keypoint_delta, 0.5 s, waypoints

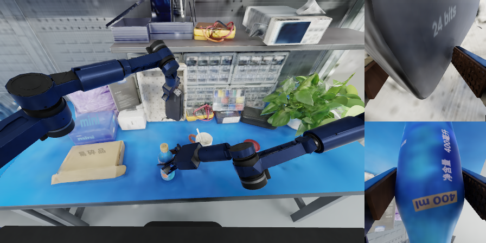R -74 522 337, -69 64 33, -43 0 -90, 62. L -63 455 725, -7 73 68, -60 51 -61, 66. Base. Camera 644, 0 68 73, 100 0 0

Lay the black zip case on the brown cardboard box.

R500500500497500493504500508 L500500500503498503497503497 B500500500
